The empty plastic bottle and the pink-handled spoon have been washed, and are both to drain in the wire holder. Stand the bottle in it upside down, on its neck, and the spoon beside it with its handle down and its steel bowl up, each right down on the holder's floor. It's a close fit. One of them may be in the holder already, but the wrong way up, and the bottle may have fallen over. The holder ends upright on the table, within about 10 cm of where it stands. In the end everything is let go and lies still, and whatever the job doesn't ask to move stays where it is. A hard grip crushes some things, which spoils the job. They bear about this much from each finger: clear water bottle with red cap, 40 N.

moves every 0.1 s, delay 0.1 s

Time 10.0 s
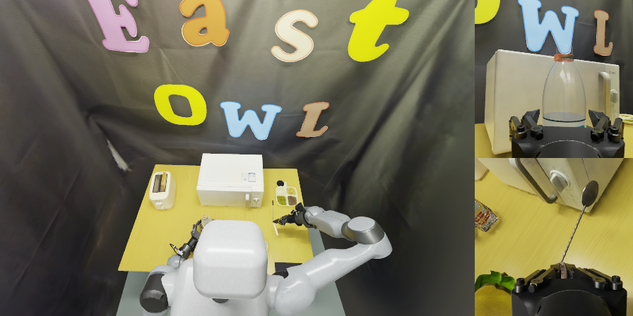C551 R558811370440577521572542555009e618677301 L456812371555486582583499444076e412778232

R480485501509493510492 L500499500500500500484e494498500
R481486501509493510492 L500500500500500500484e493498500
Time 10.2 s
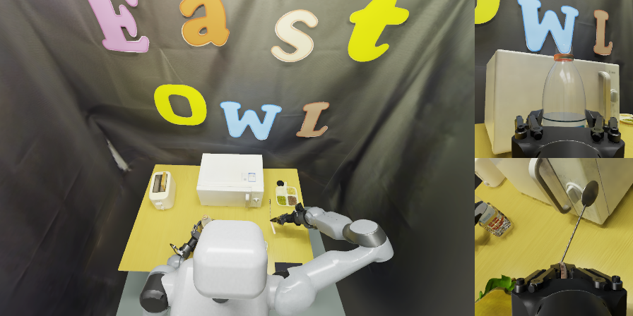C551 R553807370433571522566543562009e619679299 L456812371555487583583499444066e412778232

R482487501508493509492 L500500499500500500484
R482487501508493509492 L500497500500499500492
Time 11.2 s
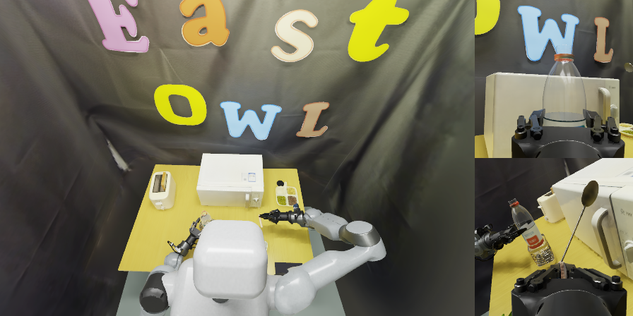C551 R534791371410539518533536587009e620689303 L457797371555487583583498445063e408773226

R493498500503497503492 L499483501
R494497500502498503492 L499487501
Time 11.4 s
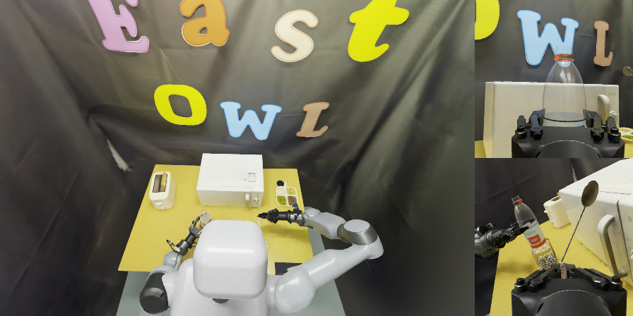C551 R532790371408535517530534589009e620690304 L457792371555487583583498444063e408772225

R494496500503498503492 L499488500
R493496500503498503492 L499486500e490495499
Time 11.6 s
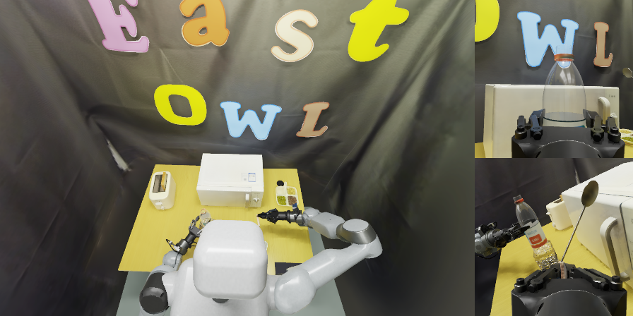C551 R531789371407533516528533590009e619691305 L457790371555487583583498444063e407772225

R495497500502498502492 L499489501e490495500
R496497500501498502492 L501492500
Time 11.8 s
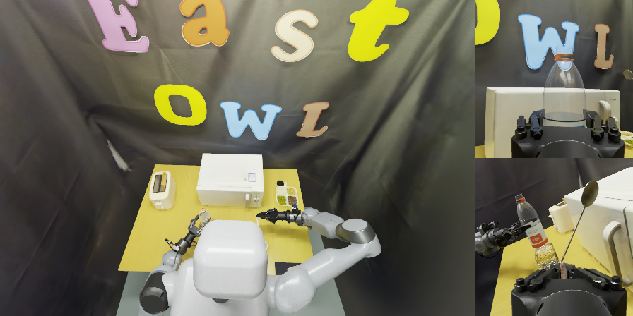C551 R529789371406531516526532591009e619692306 L456787371555487583583499445063e406771224

R496497501501498502492 L501493499
R497498500 L500494500
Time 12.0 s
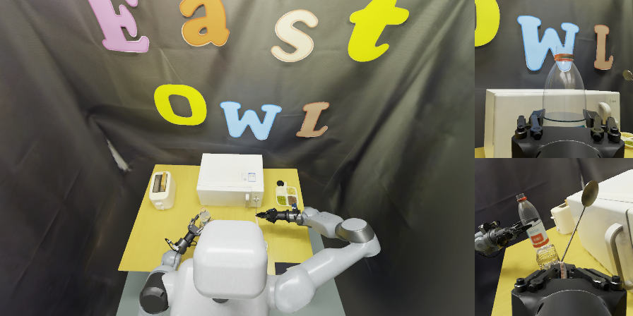C551 R529788371406530515525532591009e619692306 L456786371555487583583499445063e405771224

R497499500502499501492e502507497 L499494501
R497498500e503508496 L499494501
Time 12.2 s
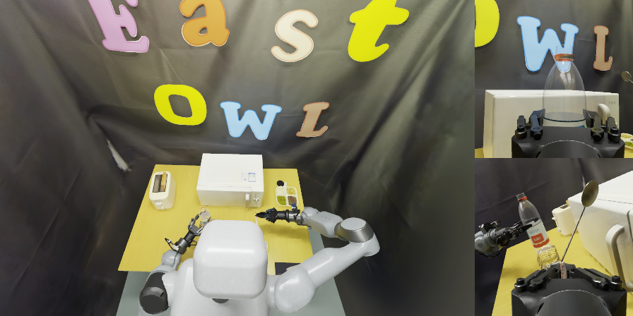C551 R528788371405529514524531592009e619693307 L457785371555487583583499444063e405770224

R498498501501499502492 L499494500
L499496500
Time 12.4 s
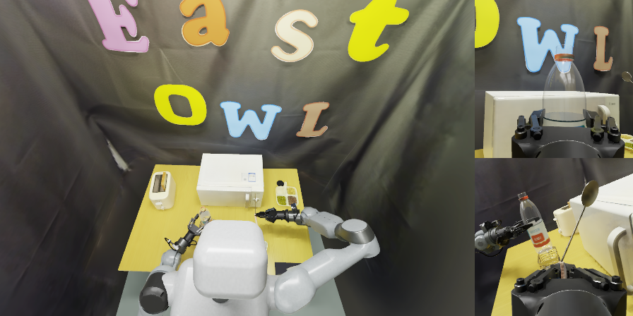C551 R528787371405528514523530592009e619694306 L456784371555487583583499444063e405770224

hold
hold
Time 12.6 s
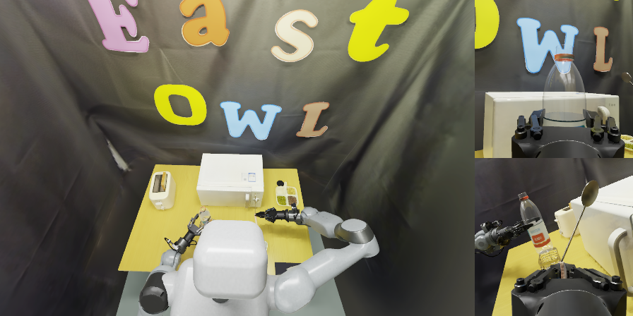C551 R528787371405528514522531593009e619694306 L456783371555487582583499444063e405770224

hold
hold
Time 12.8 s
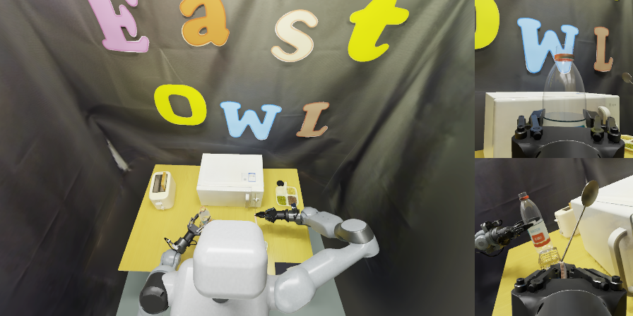C551 R528787371405528514522531593009e619694306 L456783371555487583583499445063e404770224

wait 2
R490501500502499501492 L501500500513497519490
R480502500504497503492 L501500500526494537490
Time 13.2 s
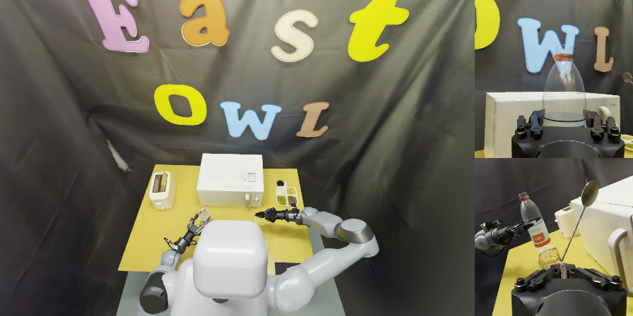C551 R527787371405527514522530593009e619695307 L456783371555487583584506445063e405770224

R474503499504496504492 L500498500531492542490
R474504499503496504492 L499498500531492543490
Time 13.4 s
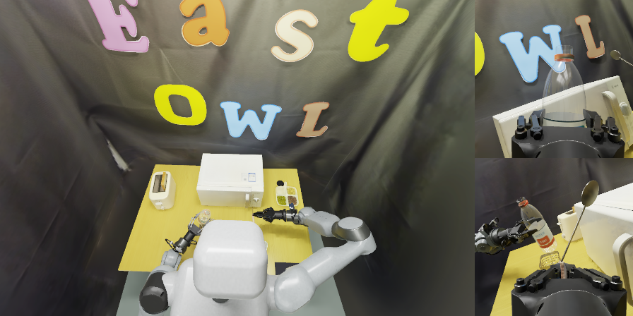C551 R523787371404524512519527594009e618696310 L457784371555487582579541454063e408771223

R474504500503496504492e495518511 L499498500532492544490e520504495
R474504500503496503492e496520509 L498498501533492546490e510502498
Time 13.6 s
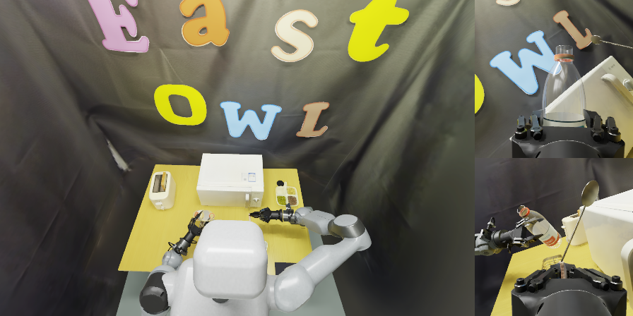C551 R518787371403521510515525596009e616698313 L457784371555487583564571469063e413772222

R475504501504497504492 L500499499534492548490
R475504500504497504492 L501499499536492550490
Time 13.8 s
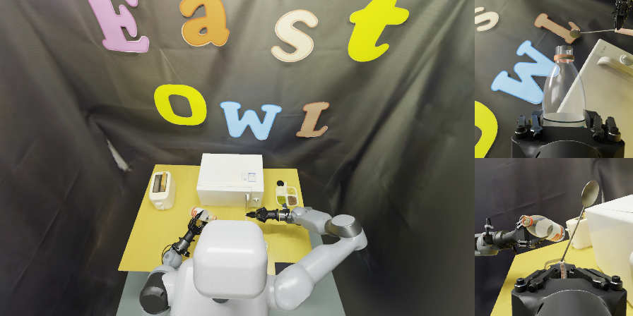C551 R513788371402518508512523597009e615702315 L456783371554486583541591488063e415772221

R475505500503496504492 L501499499537491553490e478495503
R475504500503496504492e493522508 L503499498538492554490e467493506
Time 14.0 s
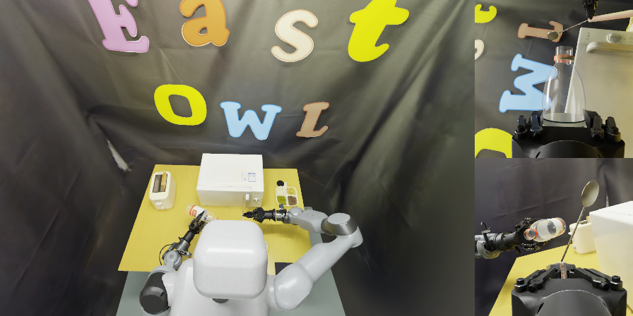C551 R508788371401515506509520597009e613705318 L455783372553486584510599510063e415772221

R474504499504496503492e495525505 L507499495536494552490e471494507
R475503500504497504492 L504502497531494546490
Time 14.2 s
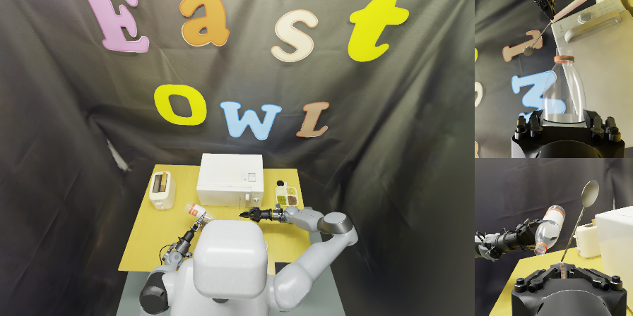C551 R503789371401512503506518598009e611708320 L456783372554485583469588536062e409771222

R475503501504497504492 L502502499530493544490
R474504500504496504492 L501501500530493543490
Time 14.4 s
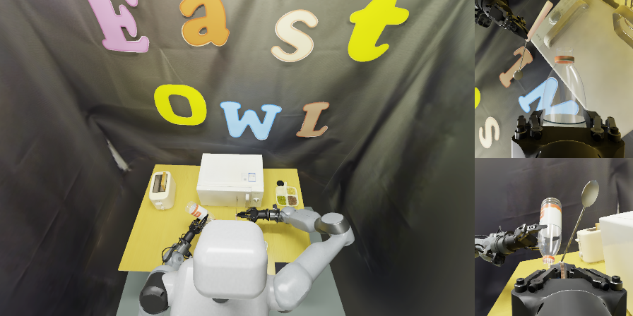C551 R498789371400509502503515599009e609712321 L456783371555485582440562551062e406770223

R476503500503496504492e492525504 L499504501516497528490
R479503499502497503492e495526499 L496506501502499514490e484493502
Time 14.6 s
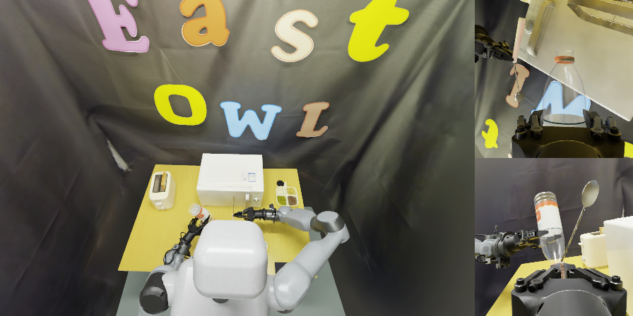C551 R493789371400506499500512599009e607715324 L457784371555486582425534557062e405770224

R484502501502499503492 L495504501498500508490e483492501
R491503500 L500501500499501504490
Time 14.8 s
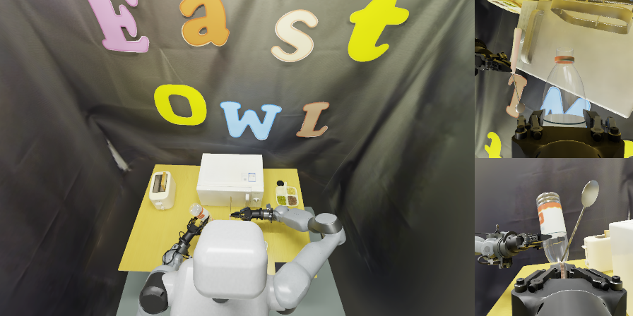C551 R489790371400504497498510599009e606720324 L455785371556491582422527556062e402769224

R493502500501499501492e499514496 L499503501499500505490
R493501501502499501492e501517493 L497504501498500507490
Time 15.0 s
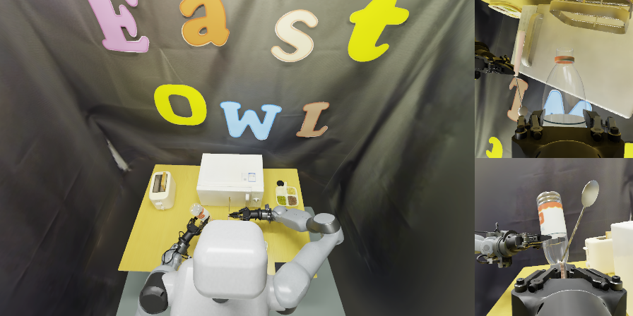C551 R487790371400503497497510599009e605722324 L455785371557493582421525556062e400768224

R493501502 L496502500499500506490
R495502501500499501492 L497501501499500505490
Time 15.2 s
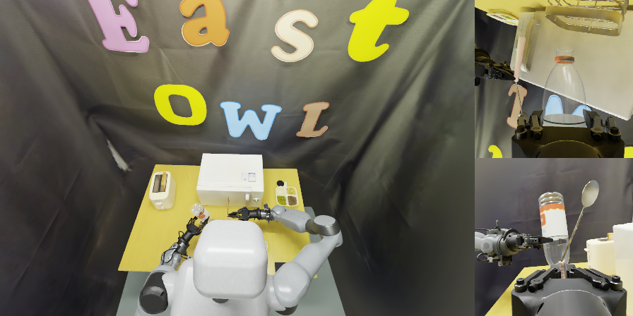C551 R486790371400502496496508600009e605725323 L455786371557497582420522556062e399767224

R496502500 L498503501499500504490e485493504
R495501500501499501492e501514493 L497502501499500505490e481491505
